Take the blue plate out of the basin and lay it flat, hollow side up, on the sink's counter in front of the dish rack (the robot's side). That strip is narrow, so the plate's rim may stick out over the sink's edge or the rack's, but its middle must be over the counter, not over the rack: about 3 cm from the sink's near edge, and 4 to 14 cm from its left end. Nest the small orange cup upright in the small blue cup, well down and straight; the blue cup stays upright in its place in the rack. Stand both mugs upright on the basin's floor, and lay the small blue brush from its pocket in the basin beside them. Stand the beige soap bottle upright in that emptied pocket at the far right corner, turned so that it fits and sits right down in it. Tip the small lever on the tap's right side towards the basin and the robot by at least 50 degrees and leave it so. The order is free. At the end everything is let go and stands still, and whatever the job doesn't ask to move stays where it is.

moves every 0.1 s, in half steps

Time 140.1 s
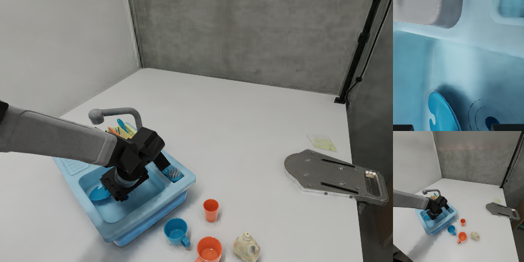C535 R436626359462577552560563450020

R488482511511496508500
R491482512511496508500
R494486510509496504500
R497486511508498502500
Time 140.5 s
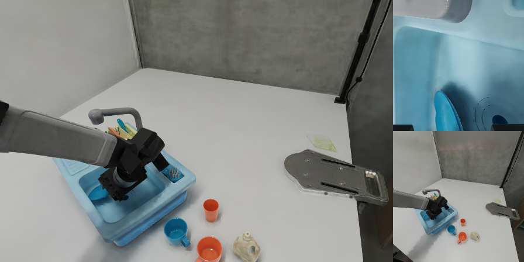C535 R435625359459574553558566452020

R500488512507498501480
R501488511507498501480
R501488511507498501492
R503492510506498499495
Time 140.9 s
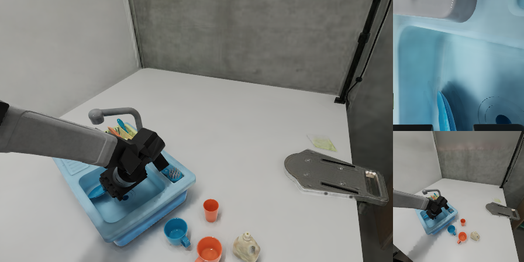C535 R434624360458573554557567453005

R505494509505498497495
R505494509505500497495
R507496508
R507496508
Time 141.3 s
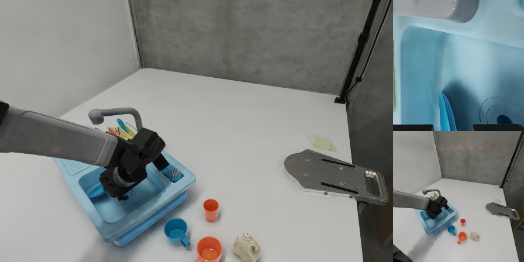C535 R434624360457572554557568454005

R506496506
R506498506
R505498504
hold
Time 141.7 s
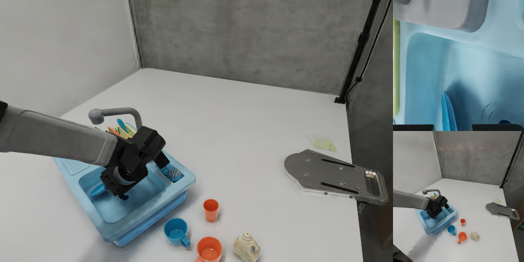C535 R435623361458572556558568455004

R501502497
R498502497
R498502497
R500502496
R500502496
R500502496
R498502497
hold
R500502496
R500502496
R500502496
R498502497
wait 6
R503500496
R504496495499500503496
R504494495501500506496
R504490495502500508496
R506486494504500511496
R508482493508500514496
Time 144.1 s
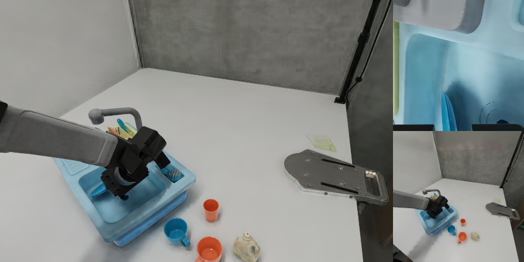C535 R436623361459572556557568455004

R506476494510500517496
R502472495512500521496
R498468497513498523496
R496468497515498524496
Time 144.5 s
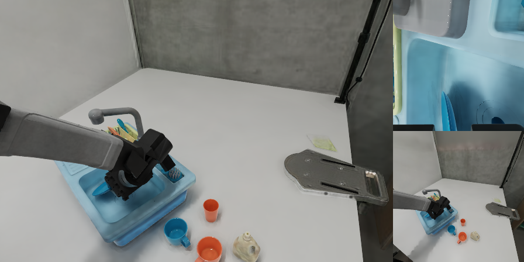C535 R438622360457568559554572456004

R496466497515496524496
R497466495514498522496
R498468497514498522496
R496470497513498520496
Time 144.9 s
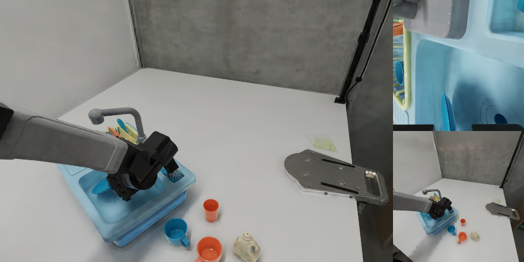C535 R439619359453563562549577459004

R495472498511496517496
R493478499510496515496
R491480500507496512496
R493482499507496512496
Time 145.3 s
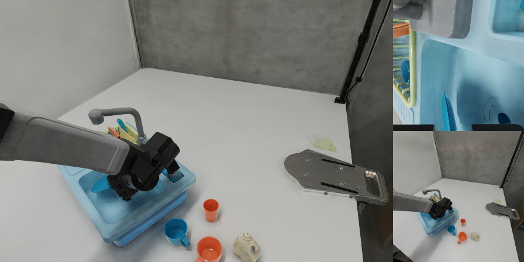C535 R439618359452561563547579460004

R494484501506498510496
R494484501506498510496
R496486500505498509496
R497490499504498507496
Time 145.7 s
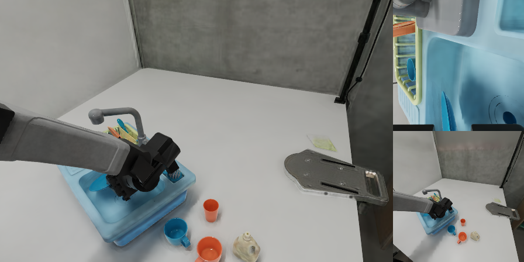C535 R438617359449558564545581462004

R500494500
R501496502
R502498503
R503500505
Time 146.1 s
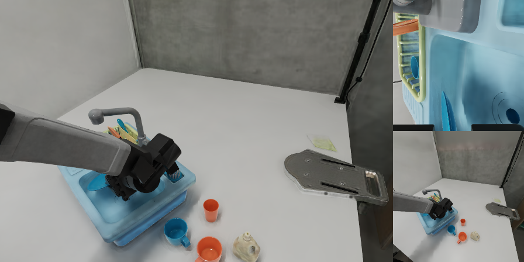C535 R438616359448556564543582463004

R503502505
R502502503
R501504502
R500506500
R500506500
R499506498
R499506498
R499506498
R499506498
R499506498
R499506498
R499506498
R499506498
R501488497502500503496
R504472495507502508497
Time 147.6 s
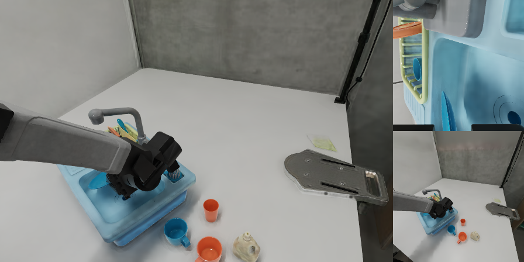C535 R439615359448556565544582464004

R502452495511502512496
R500434496515504515496
R490432499515508515496
R481430503516510512496
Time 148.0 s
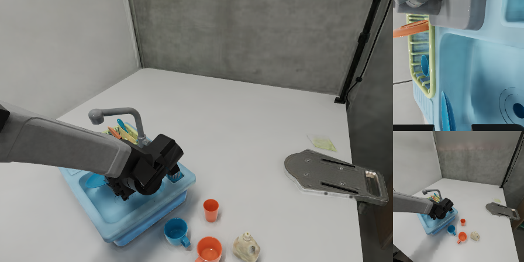C535 R438612357446551567537586464004

R476438514516514507497
R473446522515518503497
R471452525516520500497
R469456531514522497496
